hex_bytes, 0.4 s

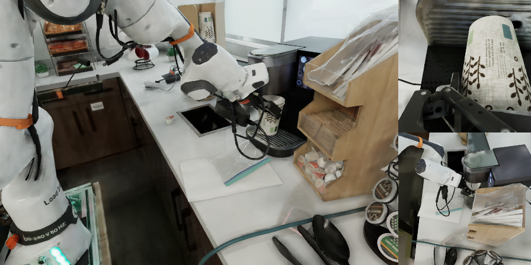R 208 358 727, 62 70 37, -52 0 86, 78. Camera 486, -4 49 87, 100 9 0

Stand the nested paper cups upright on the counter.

7F97FB7FC800800800103
